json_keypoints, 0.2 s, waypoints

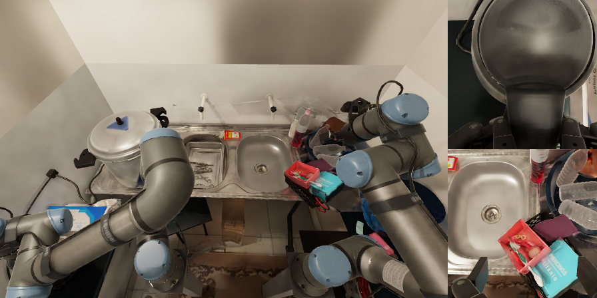R 378 -357 411, 48 2 -88, 0 -100 -2, 88. L 2 698 180, 1 21 -98, 100 -1 0, 38. Camera -129 42 951, 65 3 -76, 3 -100 -1
{"right": {"points": [320.4, -359.4, 516.6, 377.5, -303.4, 412.2, 377.8, -410.9, 410.1]}, "left": {"points": [1.1, 673.0, 297.1, 31.1, 697.9, 180.0, -27.2, 698.6, 179.7]}}

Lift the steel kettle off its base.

{"left": {"points": [-0.9, 668.1, 341.6, 9.2, 695.8, 224.8, -11.0, 696.0, 224.9]}}
